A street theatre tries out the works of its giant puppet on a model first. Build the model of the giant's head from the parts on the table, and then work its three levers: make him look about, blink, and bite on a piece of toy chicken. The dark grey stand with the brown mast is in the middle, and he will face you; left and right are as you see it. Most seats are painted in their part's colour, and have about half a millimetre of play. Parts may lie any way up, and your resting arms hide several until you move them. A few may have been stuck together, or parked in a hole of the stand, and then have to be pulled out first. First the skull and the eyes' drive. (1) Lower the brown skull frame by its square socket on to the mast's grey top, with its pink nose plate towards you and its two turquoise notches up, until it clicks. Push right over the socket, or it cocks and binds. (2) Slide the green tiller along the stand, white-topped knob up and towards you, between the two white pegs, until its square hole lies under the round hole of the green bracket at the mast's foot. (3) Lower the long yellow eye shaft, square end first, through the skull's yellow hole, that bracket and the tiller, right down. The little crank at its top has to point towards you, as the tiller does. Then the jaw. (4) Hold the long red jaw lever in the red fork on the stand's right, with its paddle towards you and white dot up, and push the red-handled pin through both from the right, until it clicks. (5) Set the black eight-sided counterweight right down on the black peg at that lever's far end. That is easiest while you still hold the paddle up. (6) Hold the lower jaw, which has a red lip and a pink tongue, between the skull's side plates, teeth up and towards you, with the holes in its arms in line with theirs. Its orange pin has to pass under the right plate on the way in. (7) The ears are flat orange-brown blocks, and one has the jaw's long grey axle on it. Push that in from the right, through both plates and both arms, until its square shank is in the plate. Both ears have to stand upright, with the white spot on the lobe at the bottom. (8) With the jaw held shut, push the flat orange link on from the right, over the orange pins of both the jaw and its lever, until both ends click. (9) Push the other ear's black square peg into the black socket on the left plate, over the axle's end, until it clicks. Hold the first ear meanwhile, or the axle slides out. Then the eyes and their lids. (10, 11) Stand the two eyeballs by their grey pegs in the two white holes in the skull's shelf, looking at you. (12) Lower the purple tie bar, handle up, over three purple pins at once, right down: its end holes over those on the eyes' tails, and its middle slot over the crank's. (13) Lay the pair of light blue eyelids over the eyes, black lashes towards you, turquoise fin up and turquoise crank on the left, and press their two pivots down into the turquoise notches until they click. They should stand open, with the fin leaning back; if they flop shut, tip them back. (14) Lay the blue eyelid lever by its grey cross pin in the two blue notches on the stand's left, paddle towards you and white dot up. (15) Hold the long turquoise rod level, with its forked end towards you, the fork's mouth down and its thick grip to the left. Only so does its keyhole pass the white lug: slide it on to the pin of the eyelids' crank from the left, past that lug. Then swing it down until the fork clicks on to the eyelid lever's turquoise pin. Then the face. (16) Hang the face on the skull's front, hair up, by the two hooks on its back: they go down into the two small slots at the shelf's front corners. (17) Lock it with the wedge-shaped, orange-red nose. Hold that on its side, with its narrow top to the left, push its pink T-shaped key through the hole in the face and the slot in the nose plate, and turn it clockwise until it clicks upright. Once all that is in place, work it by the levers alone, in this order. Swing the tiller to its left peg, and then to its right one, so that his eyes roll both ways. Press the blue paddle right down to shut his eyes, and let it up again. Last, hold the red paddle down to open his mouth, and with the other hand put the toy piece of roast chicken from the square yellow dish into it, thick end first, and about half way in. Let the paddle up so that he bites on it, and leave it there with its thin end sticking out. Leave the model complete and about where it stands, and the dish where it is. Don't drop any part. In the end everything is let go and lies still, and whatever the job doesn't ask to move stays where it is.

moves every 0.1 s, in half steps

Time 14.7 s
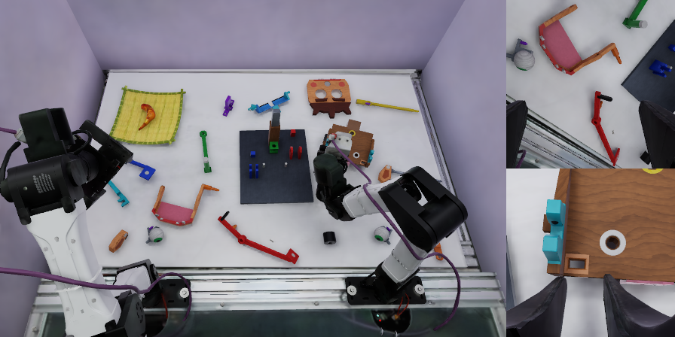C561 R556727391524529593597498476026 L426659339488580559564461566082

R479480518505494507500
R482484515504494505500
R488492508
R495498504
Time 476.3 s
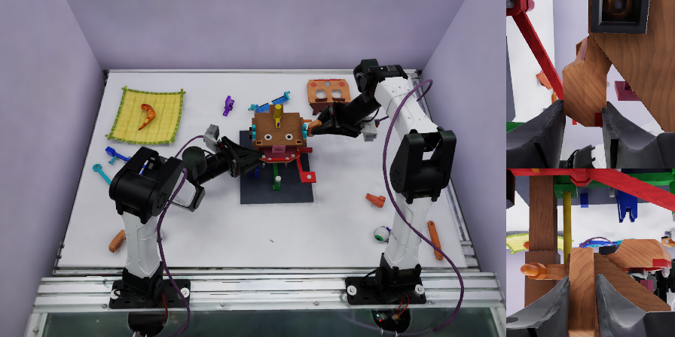C561 R541704397447585497502498400016 L504710381585503553501400503027

R496500499
hold
R508500499
R508500499
R508500499
R508500499
R508500499
R508500499
R506500500
R506500500
R506500500
R506500498
R504500499
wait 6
R497500497
R491500499
R487500498
R485500499
R481500500
R475500501
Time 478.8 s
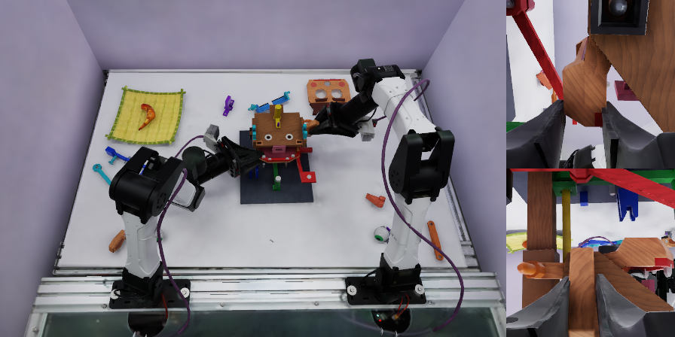C561 R540704397447585497502498400016 L504710381585503553501400504027

R477500500
R477500500
R481500500
R482500502
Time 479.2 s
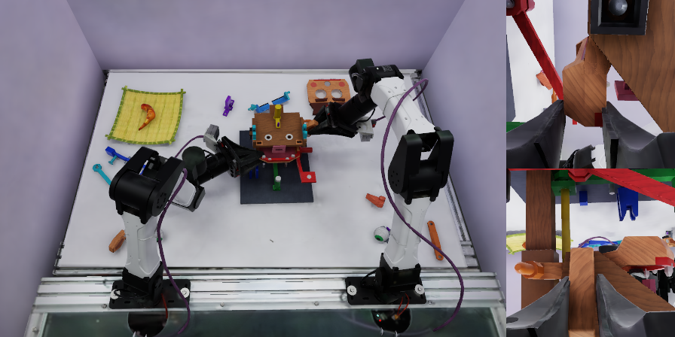C561 R539704397447585497502498400016 L504710381585503553501400504027

R482500502
R482500502
R484500502
R486500503
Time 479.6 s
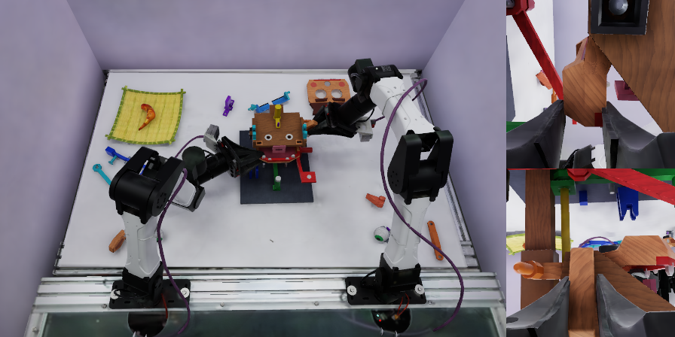C561 R538704397448585497502497400016 L504710381585503553501400504027

R500500500500500500490
hold
hold
hold
R496500499
R491500499
R487500500502500499490
R483500500
R485500501
R500500500500500500490
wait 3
R493498498501498502490
R487496498503498503490
R482494498502496506490
R478492497503496508490
R475490496503496509490
R473490495503494509490
R471490496503494509490
R471490496503496509490
R476492498503496508490
R482496498504498505490
R487498500503498503490
R492502501502498499490
R492502501
R492500501
R492500501
R492500501
R492500501
R492500501
R492500501
R492500501
R492500501
R487496498503498503490
R482492498503496508490
R473488495504494511490
R464486494503494514490
R461484493504494516490
R457482492504492516490
R457482492504492516490
R459482491504492516490
R468486494503494514490
R473488495501496510490
R478490497501496508490
R484494497502498506490
R489496498
R494498500503500501490
R496500499
R496500499
R496500499
R496500499
R496500499
R496500499
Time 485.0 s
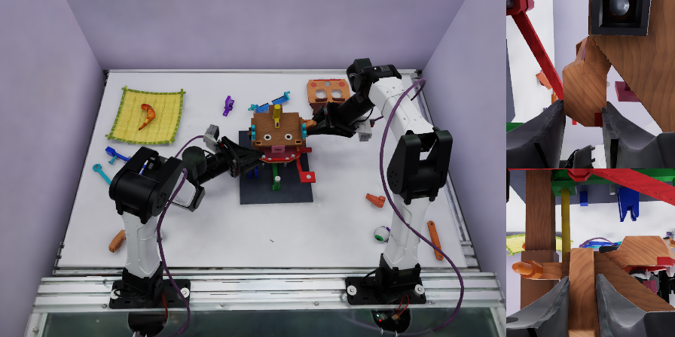C561 R538704397448585497502498400016 L504710381585503553501400504027

R496500499
R496500499
R496500499
R496500499
R493500498
R489500500
R489500500
R491500499
R500500500
hold
R502500499
R503500501
R505500502
R503500503
R499498503
R494496502502498506490
R488494502501498508490
R483492500501496510490
R480492499501496510490
R478490499501496510490
R478490497500496511490
R478490497500496511490
R482494498501496508490
R487496500500498506490
R492500501501498504490
R499502503500500500490
hold
hold
R497502503
R497502503
R497502503
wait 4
R492496501499498504490
R487492500501496508490
R478488499500496511490
R470484498501494515490
R465482498502494516490
R461480497502492516490
R461480497502492516490
R461480497500494517490
R470484498501494515490
R474488499500496511490
R479490501501496508490
R484494502500498506490
R491496503499498504490
R495498504501500502490
R498500505
R496500506
R496500506
R496500506
R497500503
R497500503
R497500503
R497500503
R497500503
R488494502498498505490
R480490499497496510490
R478490499497496510490
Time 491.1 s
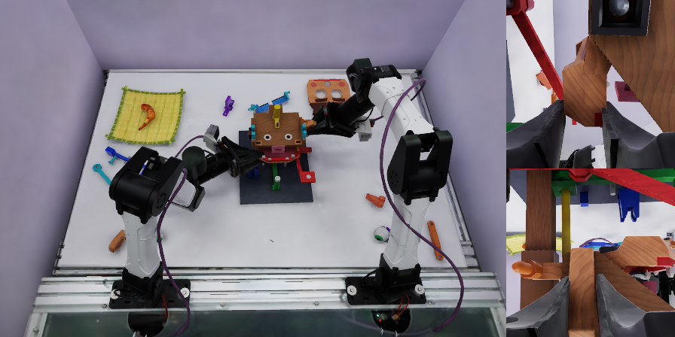C561 R538704397448585497502498400016 L504710381585503553501400504027

R479490501497496510490
R479492501497496510490
R481492500501496510490
R480490499504496511490
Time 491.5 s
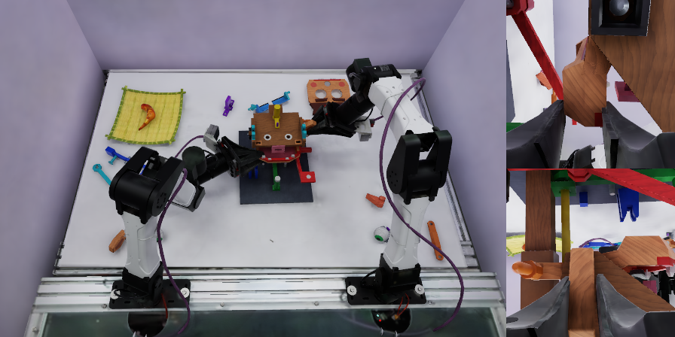C561 R538704397448585497502498400016 L504710381585503553501400504027

R480490497508496510490
R479490495508496510490
R479488495508496510490
R482486496506496511490
R482486496501496510490
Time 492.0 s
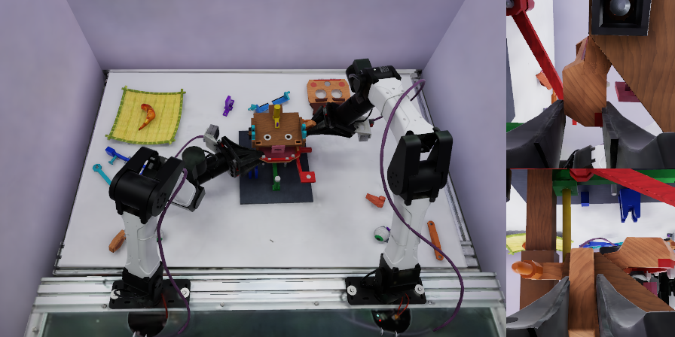C561 R537704397448585498502499400016 L504710381585503553501400504027

R482486498499496509490
R480486499497496510490
R481486500494496508490
R482486502495498510490
R482488502497498510490
R480488499501498510490
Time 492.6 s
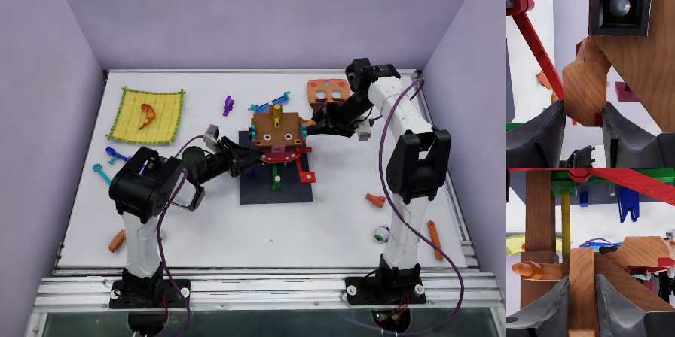C561 R537704397448585497502498400016 L504710381585503553501400504027

R481490500503498509490
R480490499506496511490
R482490496508496510490
R482490496508496510490
R482488496508498510490
R492490496501500508490
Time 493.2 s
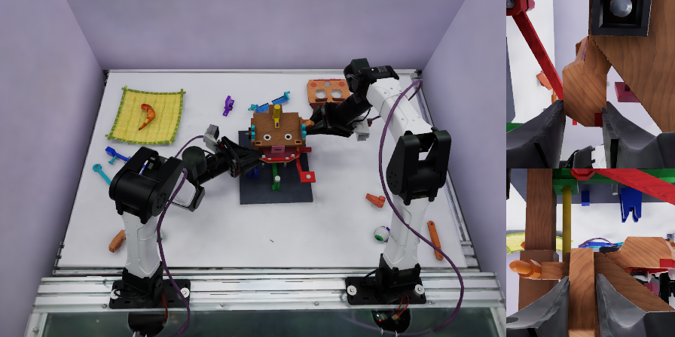C561 R536704397448585499503500400016 L504710381585503553501400504027

R497492497498500505490
R497492497498500505490
R497492497498500505490
R497492499
R497490499
R497492499
R497492499
R496492499
R497492499
R501496502499500503490
R505500502500500500490
R500500500
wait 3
R502502499
hold
R503504501
R504504501
R504506501
R506506500
R506508500
R508508499
R508508499
R508508499
R508508499
R508508499
R508508499
R508508497
R500500500
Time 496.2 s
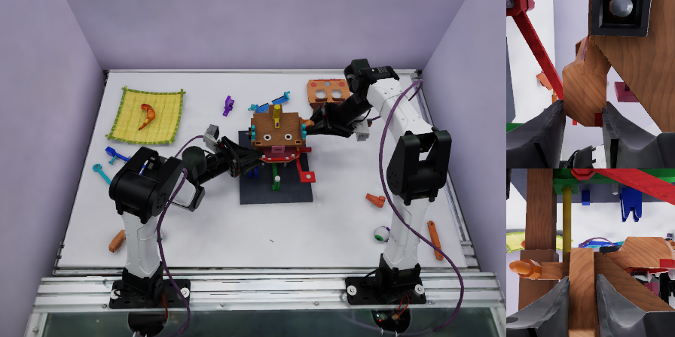C561 R536705397447585499503500400016 L504710381585503553501400504027

hold
hold
hold
R501500502502500499518
R501500502502500499518
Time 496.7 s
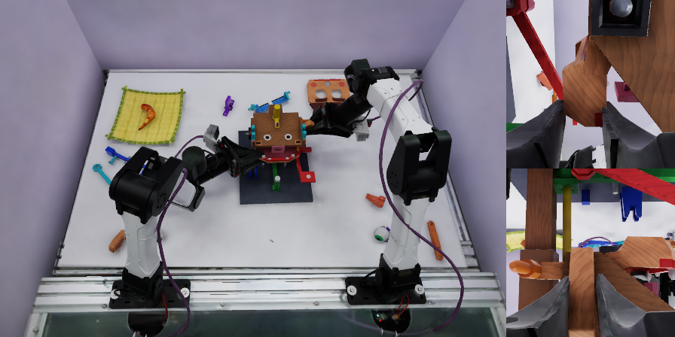C561 R536704397446584498504500400023 L504710381585503553501400503027

R501500502502500499517
R510508505502502493500
R513510506501504491500
R513510506501504491500
R513508506501504491500
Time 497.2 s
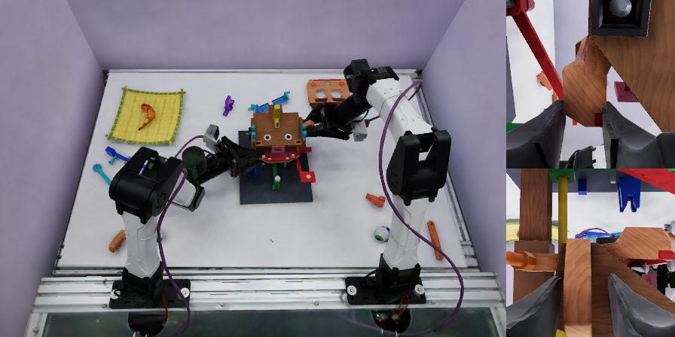C561 R535703397444583498504500400032 L504710381585503553501400503027

R513508506501504491500
R510508505501502491500
R508506504500502494500
R505502502
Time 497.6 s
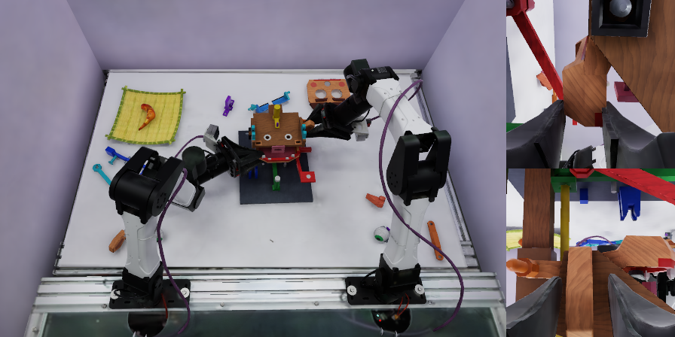C561 R536705397447585498504501400032 L504710381585503553501400504027

hold
hold
R499496503
R499496503
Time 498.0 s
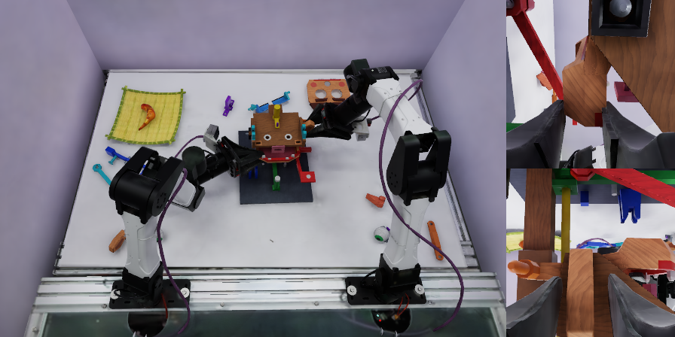C561 R536705397448585499504501400032 L504710381585503553501400504027

hold
hold
hold
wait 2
R515494495
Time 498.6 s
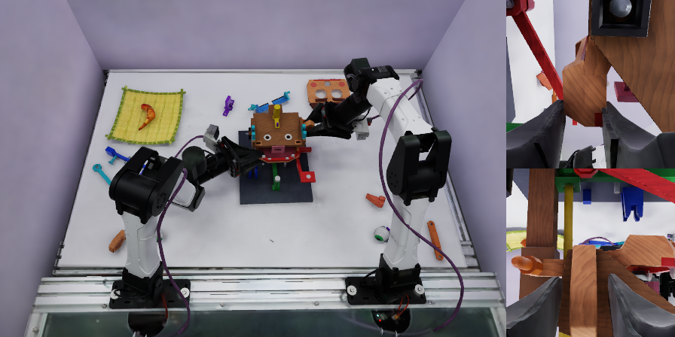C561 R536704397448585499504501400032 L504710381585503553501400504027

R530484489497496499500
R544476486498494501500
R557470488500492500500
R572470489507486502500
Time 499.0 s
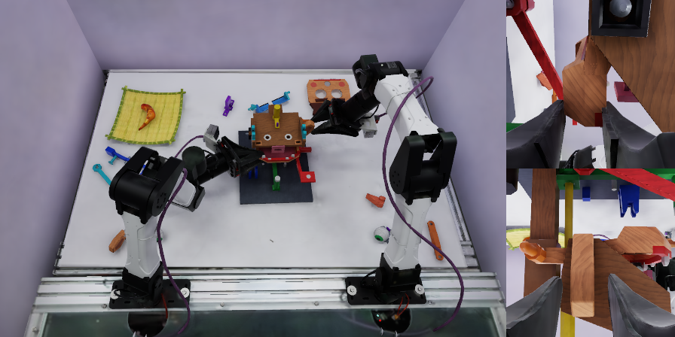C561 R542700397448585499503501400032 L504710381585503553501400504027

R583466487512480504500
R608460480525472504500
R628452473536468504500
R643448459545462501500
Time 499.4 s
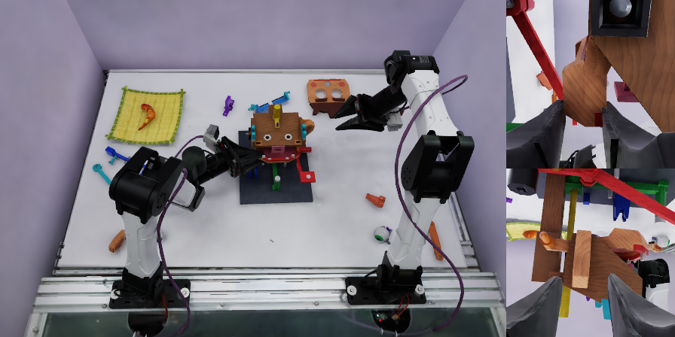C561 R559696397448585504510511401032 L504710381585503553501400504027

R648436449555460499500
R639426431564454494500
R630426419569452490500
R617438399570448483500
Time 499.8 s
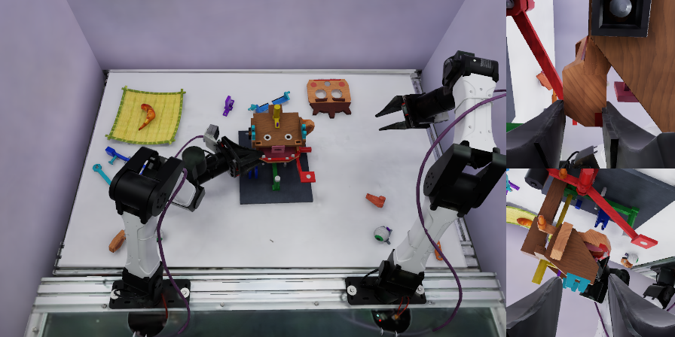C561 R584685390450584522523537410032 L504710381585503553501400504027

R606454381569446479500
R583476360566442472500
R567488349569438467500
R543508340569434456500
